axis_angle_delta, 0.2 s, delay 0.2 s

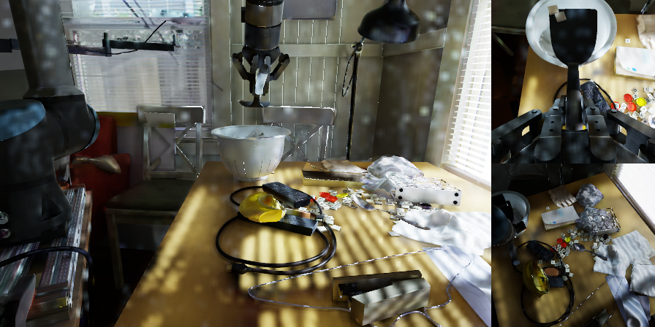R 504 7 306, 18 46 -87, 92 -39 -1, 18. Camera 165 -668 322, 40 88 -27, 91 -41 0

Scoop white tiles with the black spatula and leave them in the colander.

position: -0.7 0.9 0.3; rotation: 0.87 0.04 -0.48 0.2; gripper: 0.0
